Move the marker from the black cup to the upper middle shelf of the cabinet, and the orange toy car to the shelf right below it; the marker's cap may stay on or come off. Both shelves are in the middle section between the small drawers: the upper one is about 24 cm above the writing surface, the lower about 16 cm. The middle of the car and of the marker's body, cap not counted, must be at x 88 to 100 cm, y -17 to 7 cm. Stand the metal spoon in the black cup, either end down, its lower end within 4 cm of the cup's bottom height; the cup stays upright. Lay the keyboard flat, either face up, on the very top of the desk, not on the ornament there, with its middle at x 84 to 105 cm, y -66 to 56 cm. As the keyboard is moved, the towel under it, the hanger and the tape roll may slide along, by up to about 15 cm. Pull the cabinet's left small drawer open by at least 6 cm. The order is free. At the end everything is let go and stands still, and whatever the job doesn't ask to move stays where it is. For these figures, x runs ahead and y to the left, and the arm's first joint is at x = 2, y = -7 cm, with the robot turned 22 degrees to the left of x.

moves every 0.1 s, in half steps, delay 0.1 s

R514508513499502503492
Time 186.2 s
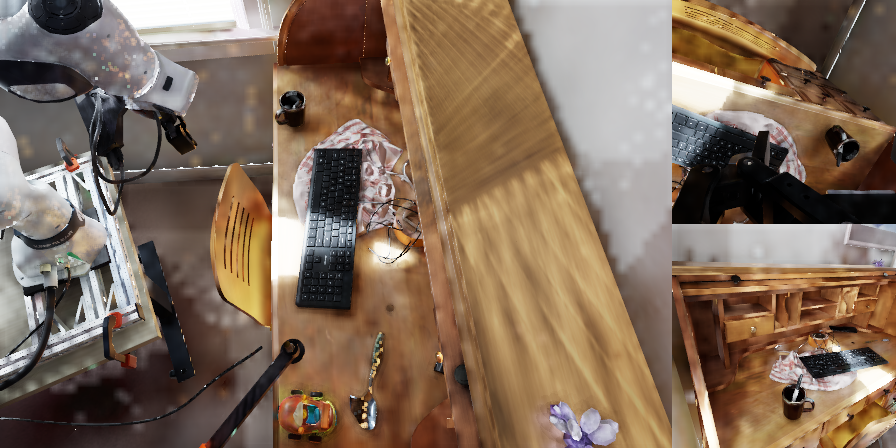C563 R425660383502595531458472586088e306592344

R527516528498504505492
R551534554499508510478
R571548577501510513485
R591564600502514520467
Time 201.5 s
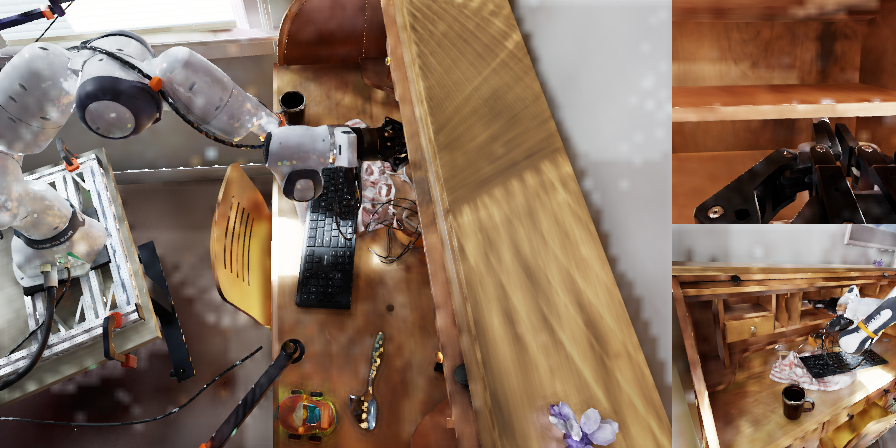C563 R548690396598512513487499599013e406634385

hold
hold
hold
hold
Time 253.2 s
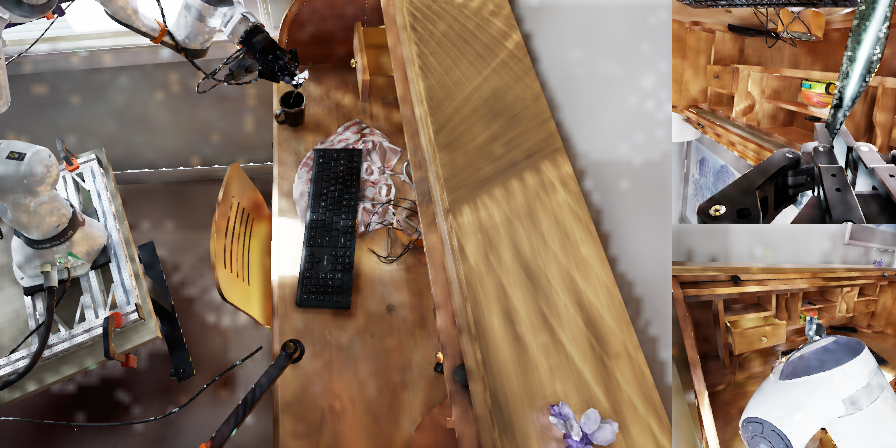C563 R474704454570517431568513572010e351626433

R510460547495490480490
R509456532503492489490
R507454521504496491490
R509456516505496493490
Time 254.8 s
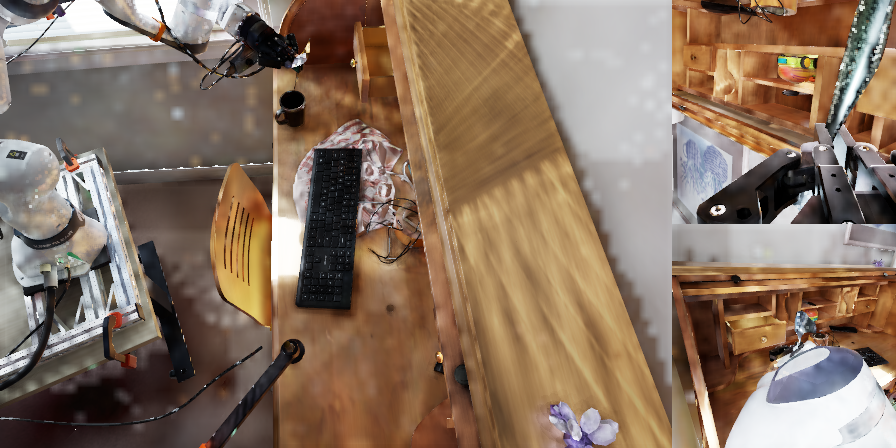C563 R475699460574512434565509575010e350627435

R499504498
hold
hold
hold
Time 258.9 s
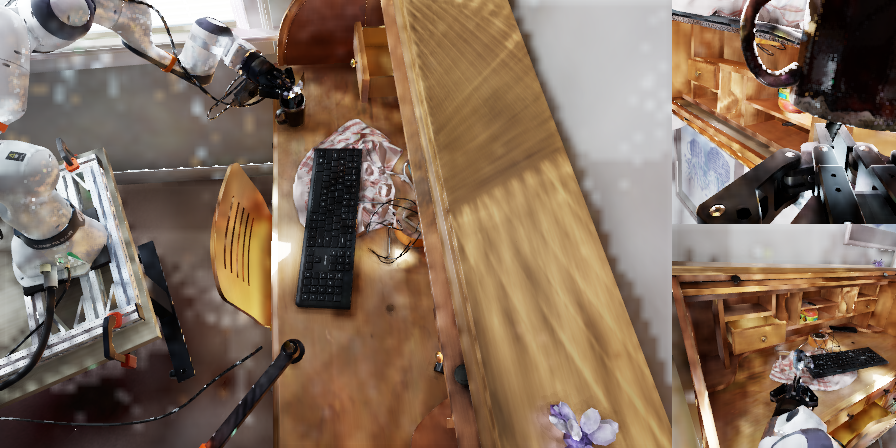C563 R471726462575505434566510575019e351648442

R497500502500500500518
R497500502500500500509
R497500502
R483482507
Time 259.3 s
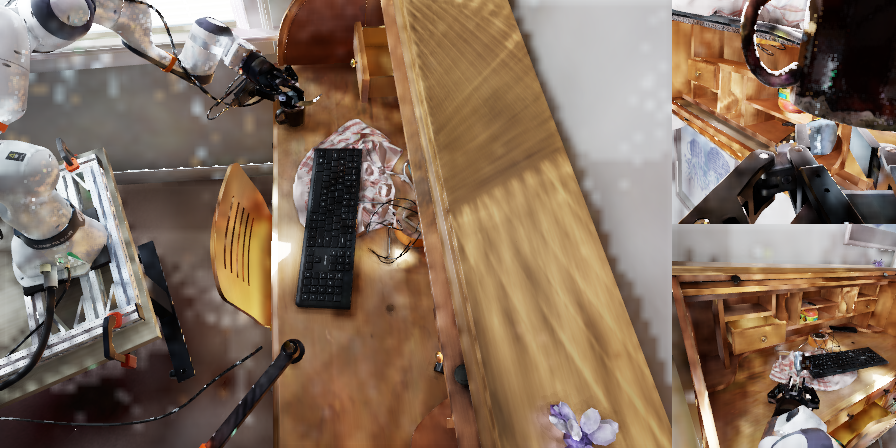C563 R471726462575505434566510575037e351647442

R468466513499502503500
R456440520501502506500
R448418522501502511500
R470414508508502523510
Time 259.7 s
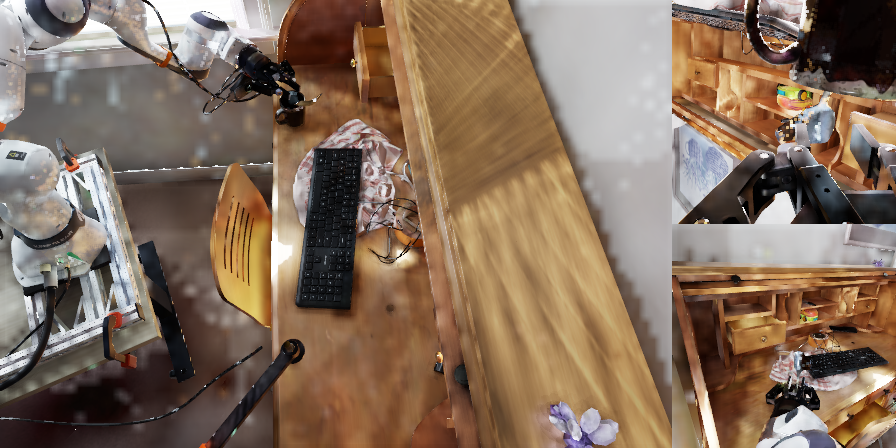C563 R467721466575508434565512575037e350642441

R492418491514502533510
R528420468521502550521
R552420455526500563513
R577416441530502577528
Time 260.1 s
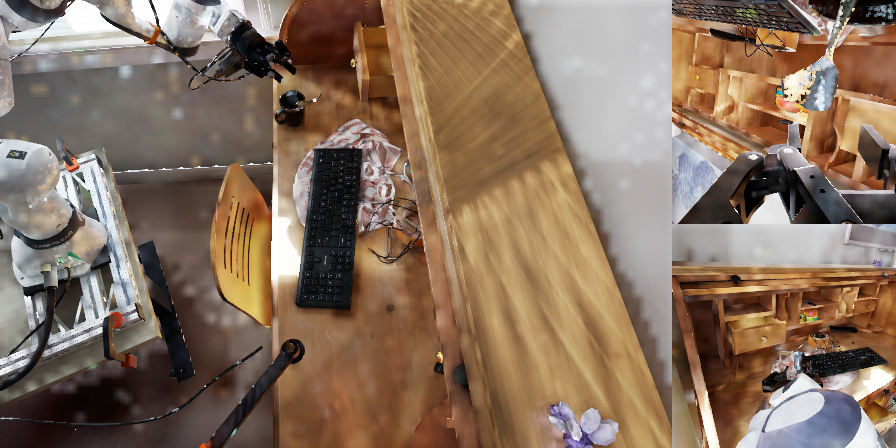C563 R468709465571527435562519576057e351628434

R589412434534502584518
R590430420536500588528
R588446412539498586521
R577488392540494579512
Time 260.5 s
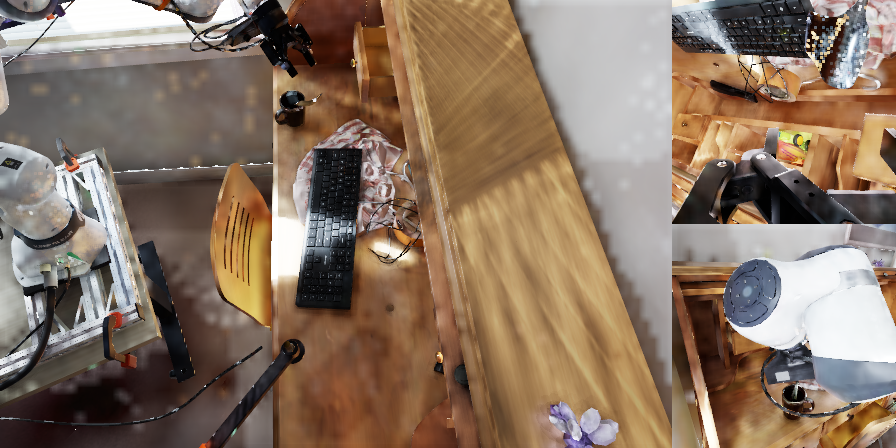C563 R482696452548565442553532579085e363613418

R568522377537494571500
R554560364535494563500
R544584358534496557500
R540600358534494548500
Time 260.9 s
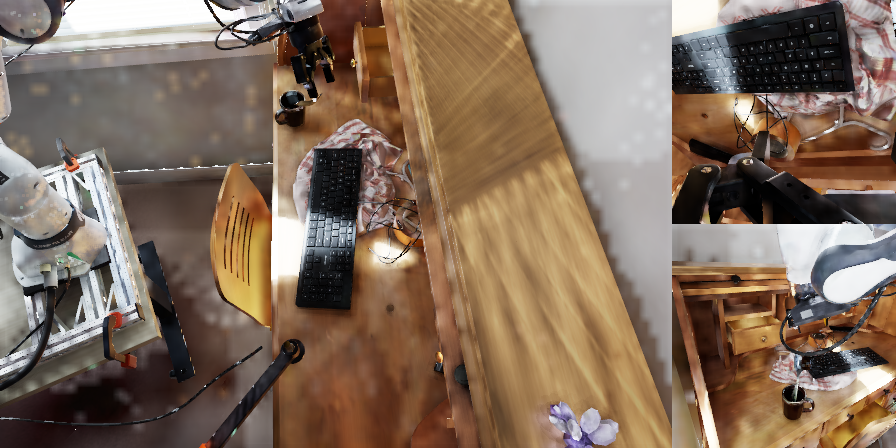C563 R491700431521588458539531586088e375608404

R538606359533492543500
R544612361536488532500
R552616363539486524500
R560620366541482511500
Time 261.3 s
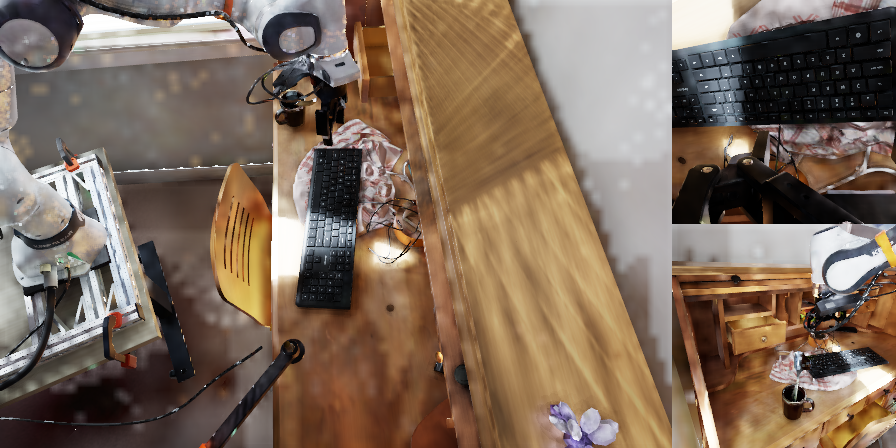C563 R497713409505597478529520594088e385610393

R564620365541478504500
R568616372542476497500
R571610378542474493500
R566596397537478493500
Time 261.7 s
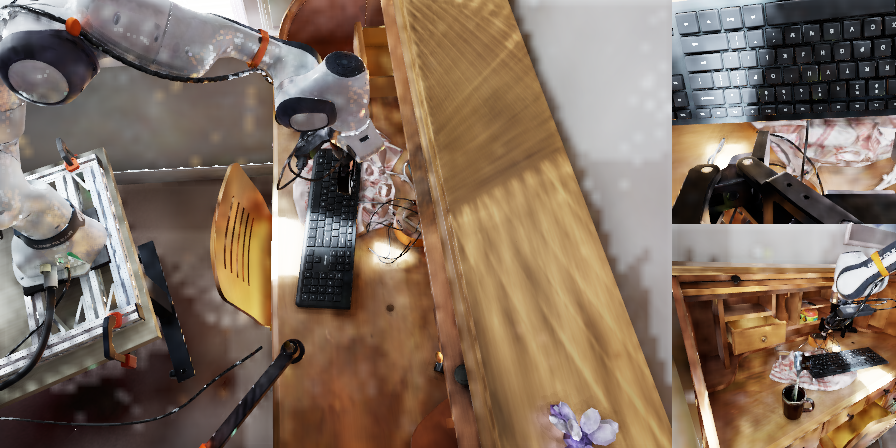C563 R507727388506600501517498598088e394614381

R561586413533480493500
R552566441525486495500
R545554461519490496500
R527538475506498499500
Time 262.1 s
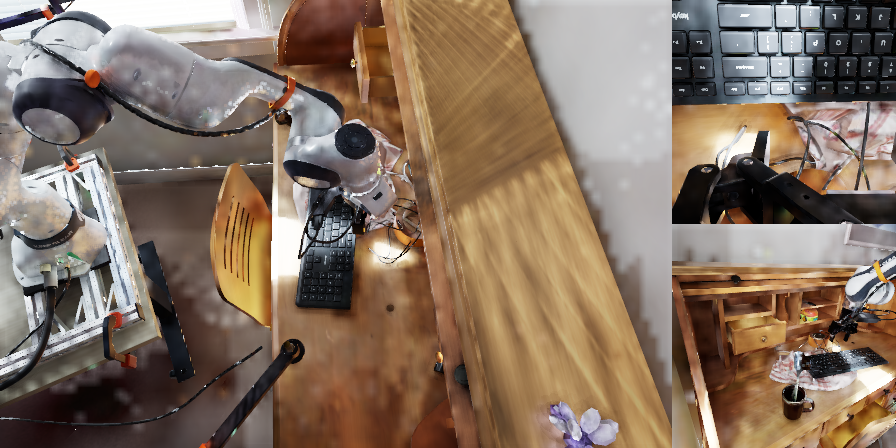C563 R512736375509598516508483598088e399618371

R513526481497506502500
R508520489495506503500
R507520492495506503500
R506520490495506503500
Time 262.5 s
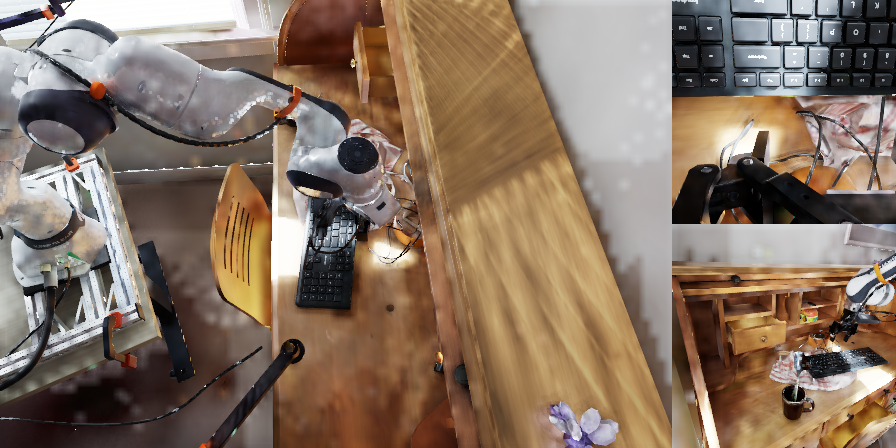C563 R513736374509598517507482598088e401620369

R506520490495508503500
R505520488495508503500
R505520488495508503500
R506520490495506503500
R507518492
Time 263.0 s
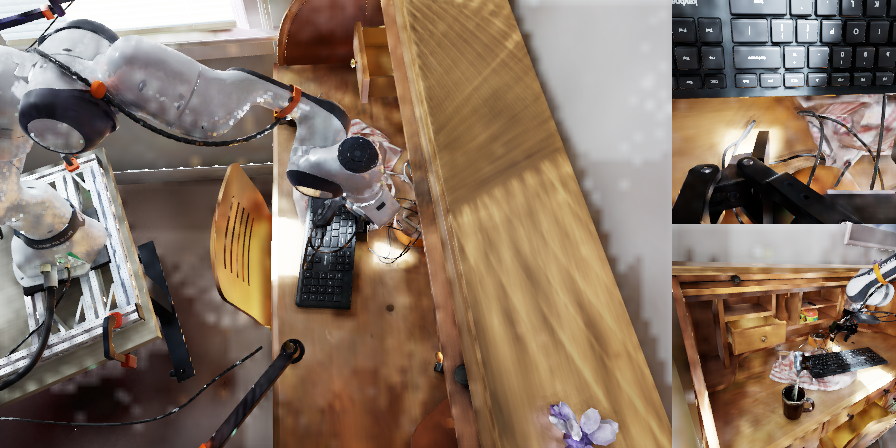C563 R513737373509598516510483598088e401620369

R506514494
R505506497
R503500498
R502496499
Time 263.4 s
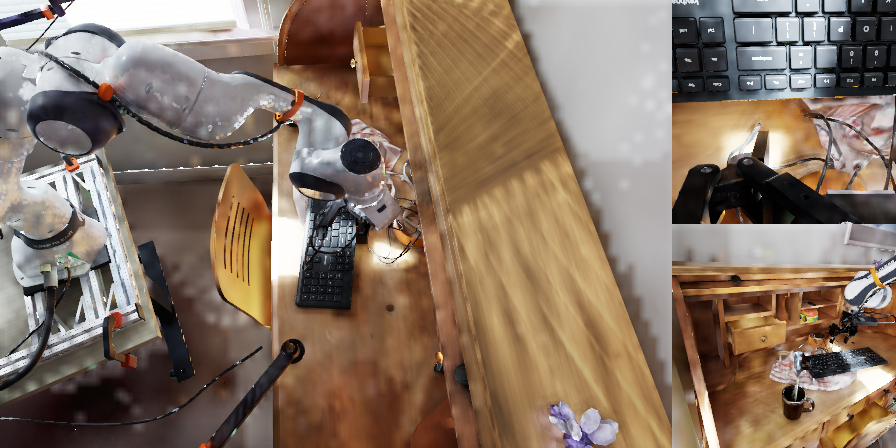C563 R514739373509599514511485598088e402622370

R499496498
hold
R496498500
R496500500
R496500500
R496500500
R496500500
R496500500
R496500500
R496500500
R496500500
R496500500
R496500500
R500514500502498499500
R507530501503496498500
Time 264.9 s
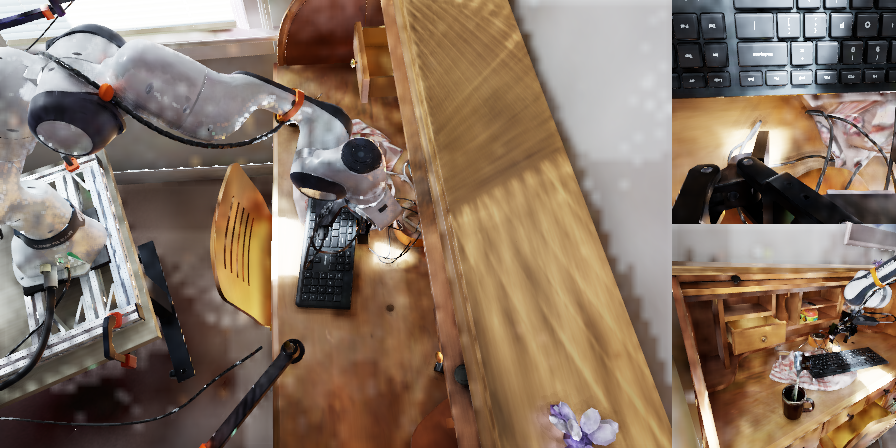C563 R514739372509599514511485598088e402623370

R512548500
R518562499504496495500
R523568501504496495500
R529568502503496494500
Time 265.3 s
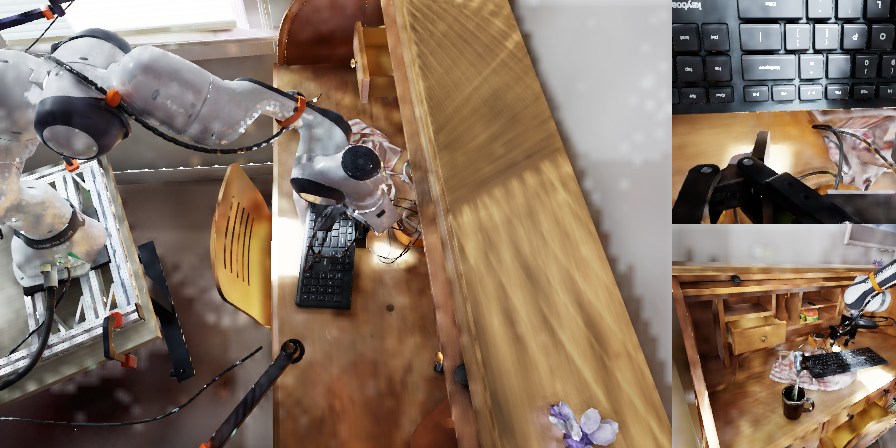C563 R513746372507599514510485598088e404625370

R530556504503496494500
R528544505503498494500
R520526507503498494500
R513512507503498496500
